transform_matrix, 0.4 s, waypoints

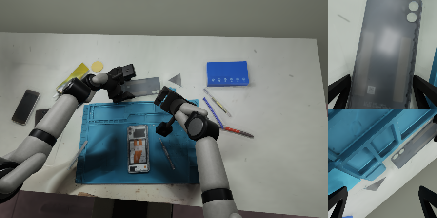R 537 -237 58, 57 36 -74, 24 79 57, 90. L 592 -68 14, 19 -50 -85, -94 -34 -1, 76. Camera 277 -301 760, 30 12 -95, 9 -99 -9
right matrix: -0.788 0.239 0.567 0.537 0.499 0.788 0.362 -0.237 -0.360 0.568 -0.740 0.058; gripper: 0.090
left matrix: 0.282 -0.940 0.190 0.592 -0.799 -0.340 -0.495 -0.068 0.531 -0.012 -0.848 0.014; gripper: 0.076

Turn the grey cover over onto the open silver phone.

right matrix: -0.781 0.223 0.584 0.525 0.504 0.777 0.378 -0.236 -0.369 0.589 -0.719 0.092
left matrix: 0.283 -0.940 0.191 0.593 -0.800 -0.341 -0.494 -0.065 0.530 -0.013 -0.848 0.039; gripper: 0.068
